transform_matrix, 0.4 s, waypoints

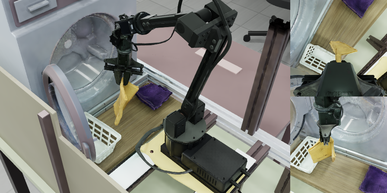R 209 1 200, 2 7 -100, -82 -57 -6, 9. Camera -330 465 805, 51 -52 -68, -71 -70 0
matrix: 0.574 -0.818 0.016 0.209 -0.817 -0.572 0.073 0.001 -0.050 -0.055 -0.997 0.200; gripper: 0.009

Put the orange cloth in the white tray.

matrix: 0.879 -0.477 0.018 0.220 -0.473 -0.867 0.156 0.057 -0.059 -0.146 -0.988 0.210; gripper: 0.000
